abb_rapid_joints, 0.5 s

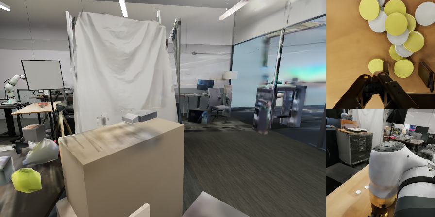R joints 38 38 -12 -117 2 151 26, 528 238 13, 1 -11 -99, -1 99 -11, 46. Camera 2899 -3476 615, 7 98 -20, 100 -7 0
MoveAbsJ [38.2,37.9,-12.2,-116.6,1.6,151.5,26.2], vmax, fine, tool0;
g_MoveTo 45.8;

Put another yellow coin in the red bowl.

MoveAbsJ [38.1,37.5,-12.1,-117.3,1.5,151.4,26.3], vmax, fine, tool0;
